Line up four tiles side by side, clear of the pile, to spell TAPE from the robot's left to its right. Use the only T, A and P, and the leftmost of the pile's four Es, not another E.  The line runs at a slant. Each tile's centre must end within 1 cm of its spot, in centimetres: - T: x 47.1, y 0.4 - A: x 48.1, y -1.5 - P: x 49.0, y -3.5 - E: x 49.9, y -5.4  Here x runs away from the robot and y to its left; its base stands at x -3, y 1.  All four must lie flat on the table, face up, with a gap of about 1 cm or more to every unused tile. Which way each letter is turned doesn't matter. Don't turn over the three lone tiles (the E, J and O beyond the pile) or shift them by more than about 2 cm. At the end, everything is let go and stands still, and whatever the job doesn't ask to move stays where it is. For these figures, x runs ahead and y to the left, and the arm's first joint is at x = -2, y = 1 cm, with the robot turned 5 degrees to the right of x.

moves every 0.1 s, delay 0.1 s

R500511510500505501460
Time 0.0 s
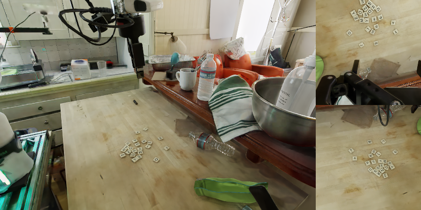C527 R485539378508599513473490596089e363458347

R501522521499511502460
R501524523499512502460
R502530528499513502460
R503533529499514502466
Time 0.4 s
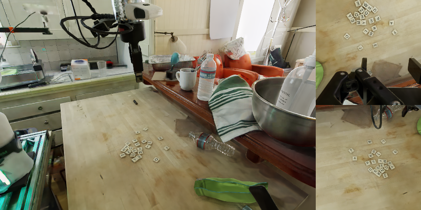C527 R485545383507599511482490598057e365458348

R504536531500515502476
R503527524500511501486
R503529523500511501500
R503531524500513501500
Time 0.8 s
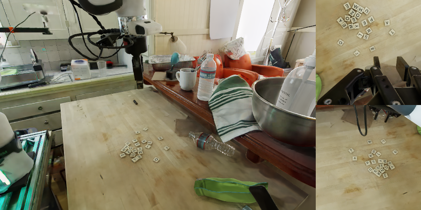C527 R485555391506599509493492599033e370458352

R503536527500515502500
R502528522500511501500
R503531522500512501500
R503534521500513501500
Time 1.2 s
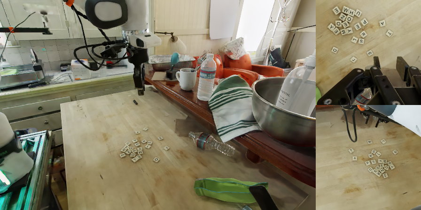C527 R485564397505600507504493600033e376458355

R503539523500515501500
R502531518500511501500
R502533518500511501500
R503535517500512501500
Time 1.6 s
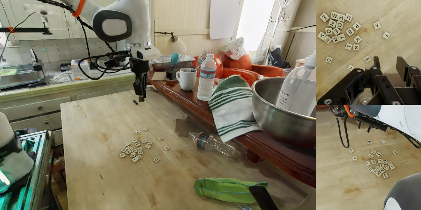C527 R485574402504600506515494599033e382459358

R503540518499514501500
R502532515499511501500
R502535514499512501500
R503537512499513501500
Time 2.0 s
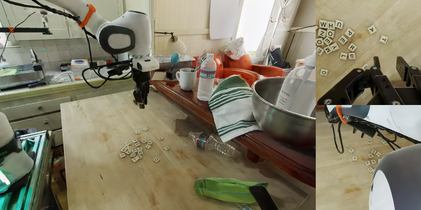C527 R485585407502600505526495596033e389461362

R504542512498514501500
R503533510498510500500
R504534509498510500500
R504532507498510500500
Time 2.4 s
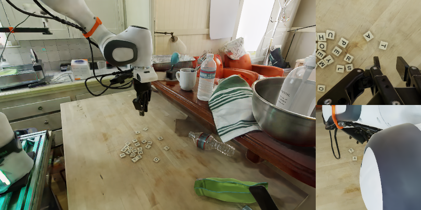C527 R485596410501600504537496593033e395464365

R505531506498510500500
R505529505498509500500
R506525505498508499500
R507516504499506499500
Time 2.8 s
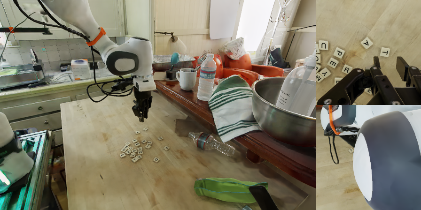C527 R484605411500600503545498589033e400466368

R507512503499507499500
R507510502498507499500
R507509502498508499500
R507510502498507499500
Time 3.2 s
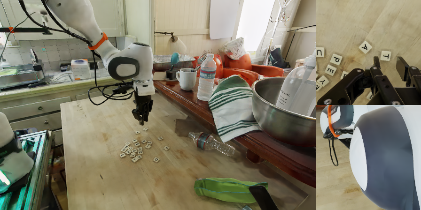C527 R484608411500600502550498587033e403468370

R507510501498507500500
R507511500498507500500
R507509500498506499500
R507506500499504499500
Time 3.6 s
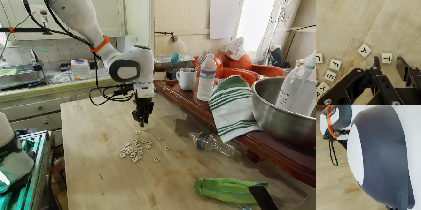C527 R484611411499600501555500583033e405469371

R506503501499503499500
R506501500
R506500500
R506500500
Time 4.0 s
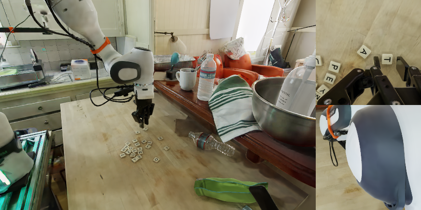C527 R485612411499600501557500582033e406470371

R505500500
R503501500
hold
hold
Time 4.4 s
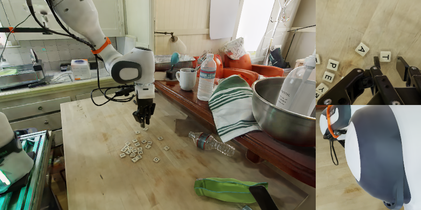C527 R486612412500600500557500582033e406470372

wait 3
R500501500
R500504501
R500508501
R500510501
R500512501
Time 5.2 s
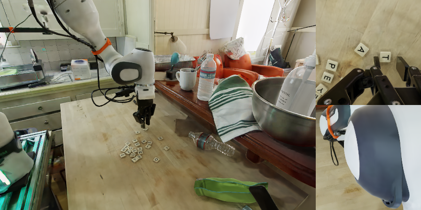C527 R486613412500600500557500582033e407471372

R500510500
R500509500
R501508501
R501507501
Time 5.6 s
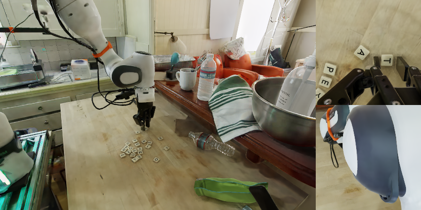C527 R486616412500600500557500582033e409472373

R501506501
R500504501
R500502501
hold
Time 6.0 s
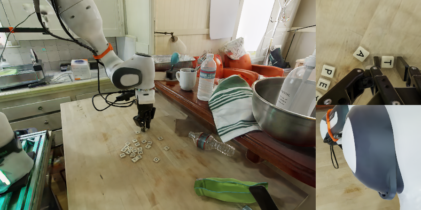C527 R486618412500600500557500582033e409472373

hold
hold
R500500500500500500467
R500500500500500500467
R500500500500500500469
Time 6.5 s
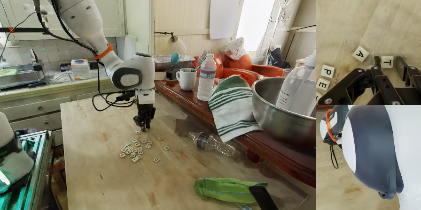C527 R486618412500600500557500582021e409473374

R499501499500500500480
R499501499500500500484
R499501499500500500484
R499501499500500500484
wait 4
R499495499
R499489499
R491483502
R483476504
R475478506
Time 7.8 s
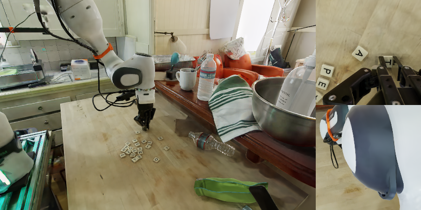C527 R486617413501600501557499582017e408472373

R470482505
R469487503
R473490501
R478491501
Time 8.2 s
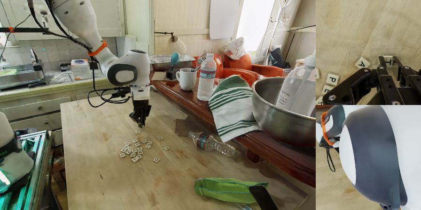C527 R480615415500600500557500582017e405470373

R484491500
R488494500500499499490
R491496500
R492499501
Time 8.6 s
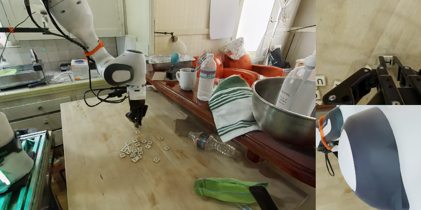C527 R476615415500600500557500582017e403469373

R492501501
R493500501
R495499501
R497497502
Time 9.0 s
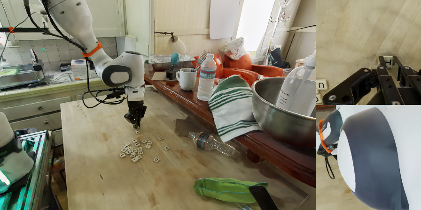C527 R475617415500600500557500582017e403469373

R498497502
R498496502
R498496502
R498496502
R498497501
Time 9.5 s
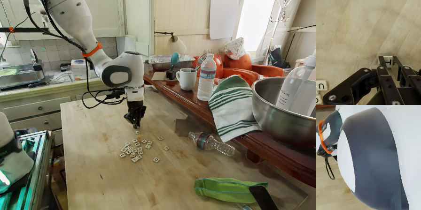C527 R475617415500600500557500582017e403469373

R498497500
R499497499
R499497498
R499497498
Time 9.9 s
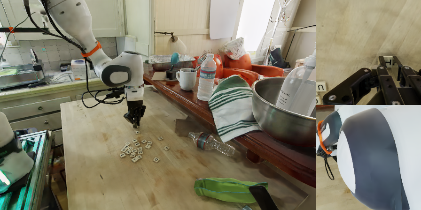C527 R475616416500600500557500582017e403469373

R500498498
hold
hold
hold
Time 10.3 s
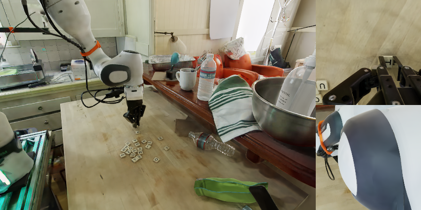C527 R474615415501600500557499582017e402468373

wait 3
R501502501
R502504501
R502505501
R502507501
R502507501
R502508501
R502508501
R502508502
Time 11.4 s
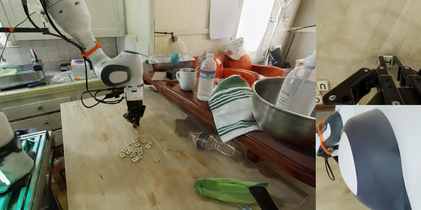C527 R474616415500600500557500582017e403468373

R503507502500499500515
R503506502500499500515
R503506502500499500515
R504506502500500500507
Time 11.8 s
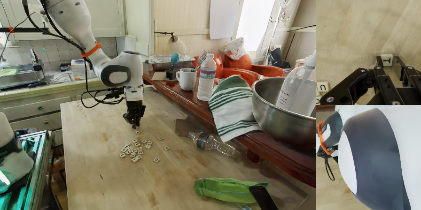C527 R474616415500600500557500582032e403469373

R504505502
R504504502
R504502502
R504500502
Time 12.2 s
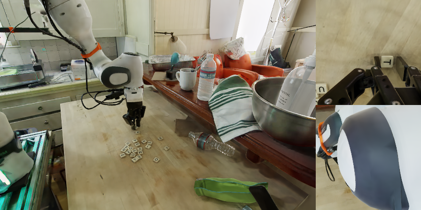C527 R474618415500600500557500582031e404469373

R502499501
hold
hold
R499494499
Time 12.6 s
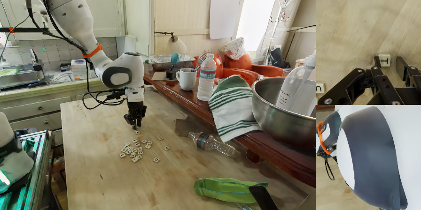C527 R475618416500600500557500582031e404470374

R499489499
R499487497500492501500
R498485495500485501500
R498484490500479501500
R497484487499476501500
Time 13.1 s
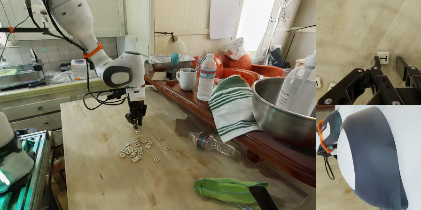C527 R477616416501600501548499588031e404469373

R496485484499475502500
R495487483499474502500
R494489483499474502500
R494490482499474502500
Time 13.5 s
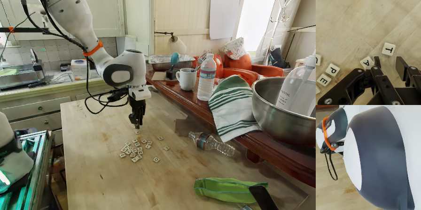C527 R479614412501600501525499597031e404468371

R493493482499474501500
R492494482499474501500
R491498483499474501500
R491500485499474501500
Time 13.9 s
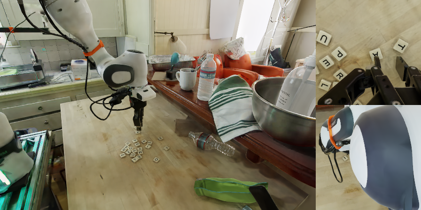C527 R480614408501600501501499600031e404468369

R491499489499480501500
R492500492500480501500
R492501495500479500500
R493503496500483500500
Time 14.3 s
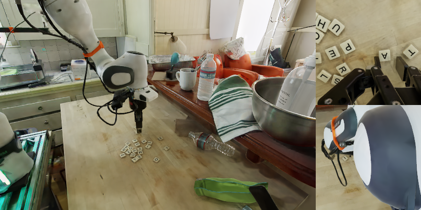C527 R479615406500600500481500598031e404468369

R493506497500489500500
R495506498500494500500
R496506498501497500500
R496506498
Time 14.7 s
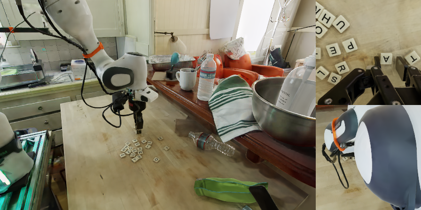C527 R478617406499600500473500596031e405469369

R497504499
R497502499
R497500500
R497499500
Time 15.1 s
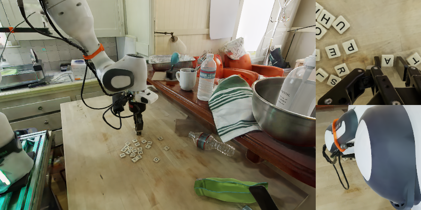C527 R478618406499600500473500596031e406469369

R497499499
R497499499
R497499499
R496499499
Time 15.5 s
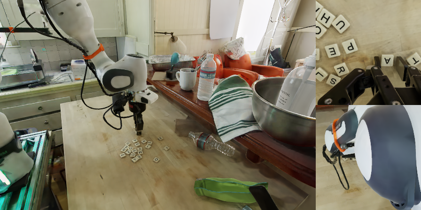C527 R478618406499600500472500596031e406469369

R497499499
R497498500
R497498500
R497498500
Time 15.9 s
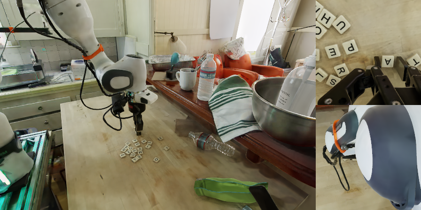C527 R478618405500600500472500596031e406469368

R498498500
R499498500
hold
hold
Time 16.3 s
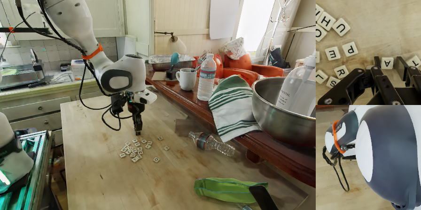C527 R477618405500600501472499596031e405469368

hold
hold
hold
hold
R500500500499500500469
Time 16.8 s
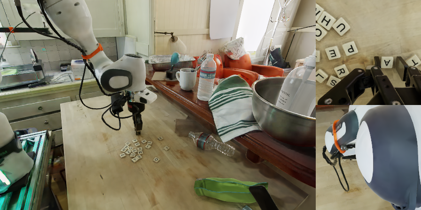C527 R477617405500600501472499596031e405469368

R500500500499500500469
R500500500499500500471
R500500500499500500481
R500500500499500500484
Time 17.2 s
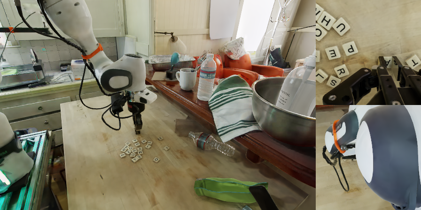C527 R477617405500600501472499596017e405469368

R500500500499500500484
R500500500499500500484
hold
hold
R501500498
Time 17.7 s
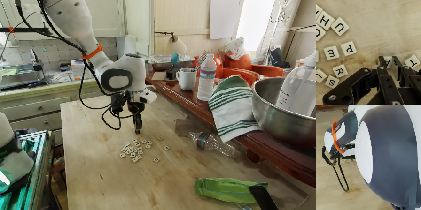C527 R477617406500600501471499596017e405469368

R501500498
R501495499
R501491499
R501488501500507500490
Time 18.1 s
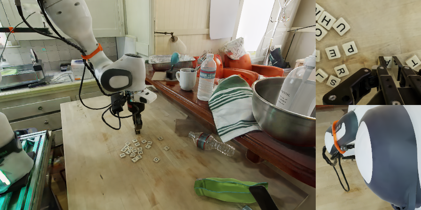C527 R477617405500600500472500596017e404468368

R501487502500514500490
R501487505500520500490
R501488507500523500490
R501490510501524501490
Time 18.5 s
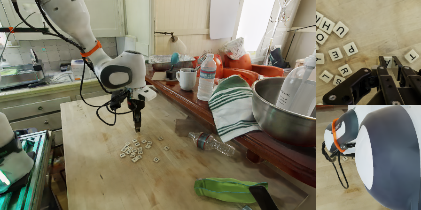C527 R478614406501600499487501599017e402467368

R502492512501525501490
R503495514501525501490
R503498515501526501490
R503502515502526501490
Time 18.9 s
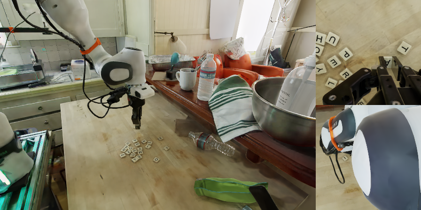C527 R478611408501600499512501599017e401467369

R503506514502525501490
R503508511502519501490
R503511509502518501490
R504513508502518501490
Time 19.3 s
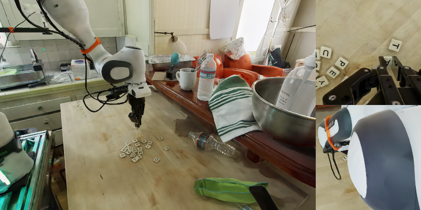C527 R478611410501600499532501595017e401467370

R505513508502516501490
R506513508502519501490
R506513508502521500490
R506511508502517500490
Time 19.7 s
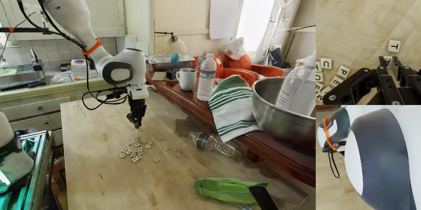C527 R478613410500600498548501588017e402468371

R506510508502511500490
R506508508502506500490
R506507507502503500490
R506507507503502500490
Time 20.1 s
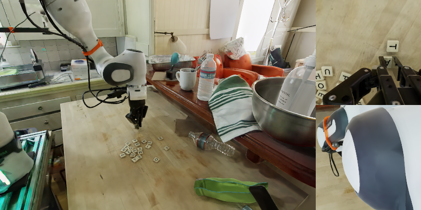C527 R478614410500600498555502584017e403468372

R505507507503502500490
R505506506
R504505505
R502503503
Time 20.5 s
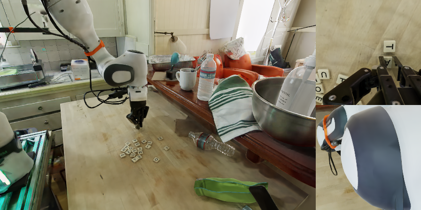C527 R479615412500600500557500582017e404469372

R501501502
hold
hold
R499498500
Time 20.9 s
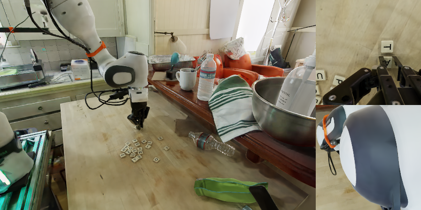C527 R479616412500600500556500583017e405470373

R499498500
R499498500
R499498499
R499498499
R499499499
R499499499
R500500499
R501502498
R501503498
R501504498
R500505499
R500506499
R500506499
R500507499
R500507499499500500517
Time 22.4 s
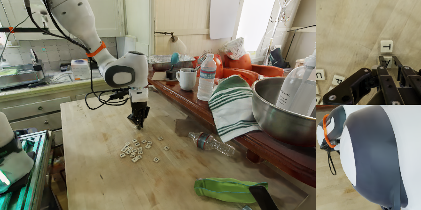C527 R479616412500600501556499583017e405470373

R500507499499500500517
R500506499499500500517
R500506499500500500510
R500505499
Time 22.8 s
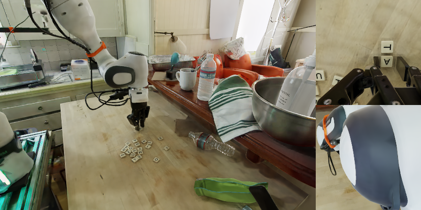C527 R479617412500600501556500583034e405470373

R500504499
hold
hold
hold
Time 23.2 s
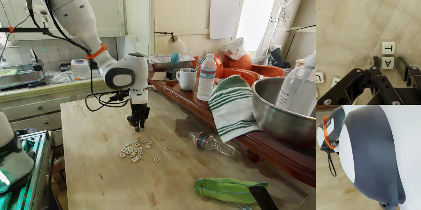C527 R479618412500600500556500583034e406470373

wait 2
R500493500
R500488500
R500481488500506500493
R500475476500512500493
R497476461499517501493
R493479451499519502500
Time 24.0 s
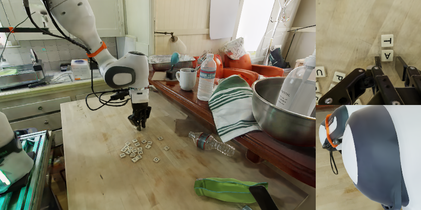C527 R482614408502600501562498579027e404469371

R489483454499517502500
R487489458499516502500
R487494465500515502500
R487497470500513502500
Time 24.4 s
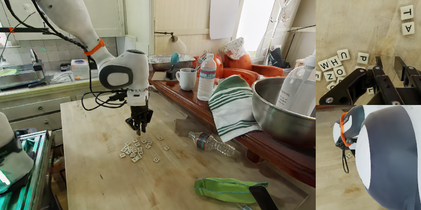C527 R482612395501600500572499569027e401466367

R489498475500512501500
R492498480500510501500
R493497487500508500500
R494499491500508500500
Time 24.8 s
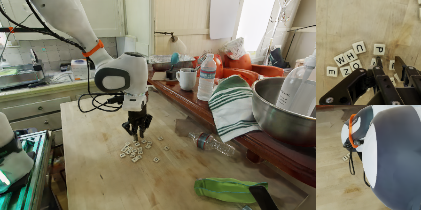C527 R480613388500600500577500563027e401466365

R495501493501509500500
R495502494501511500500
R496504493500511500500
R497505493500511499500
